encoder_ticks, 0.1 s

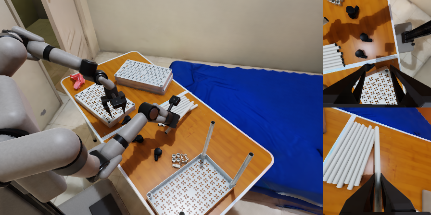R joints 2 -14 -19 -94 -27 60 -7, 570 -13 68, 65 9 -76, 32 -93 16, 15. L joints -32 72 -53 -132 -2 28 -58, 335 138 138, -7 -35 -94, -99 17 1, 58. Camera 134 -507 860, 40 56 -73, 82 -58 0
2067,1893,1837,979,1744,2732,1969,15,1682,2869,1441,547,2025,2365,1384,58

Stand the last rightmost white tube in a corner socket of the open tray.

2032,2027,1768,890,1735,2785,1884,0,1682,2869,1441,547,2025,2365,1384,58
